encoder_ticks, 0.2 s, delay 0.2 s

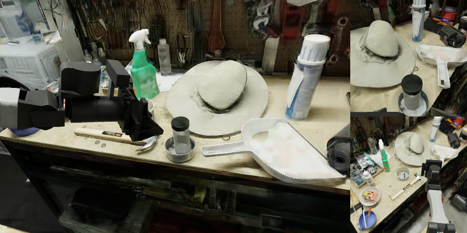R joints -48 109 85 4 0 1, 378 -425 126, 62 -70 -35, -75 -66 -1, 73. Camera -35 -620 468, 77 25 -58, 26 -96 -8
1498,3290,3016,2092,2049,2057,73

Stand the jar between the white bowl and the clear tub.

1493,3303,3021,2097,2044,2048,73
